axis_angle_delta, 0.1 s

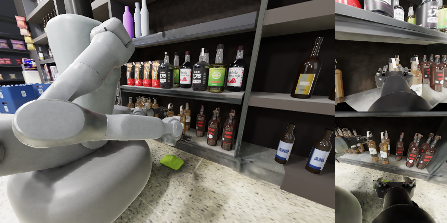R 300 -342 127, 78 20 -59, 27 -96 3, 97. L 568 -87 229, 94 -34 2, -34 -94 0, 47. Camera -320 -655 517, 79 54 -29, 56 -83 0

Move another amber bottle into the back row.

left position: 0.3 0.0 0.2; rotation: 0.08 0.02 -1.00 0.5; gripper: 0.3
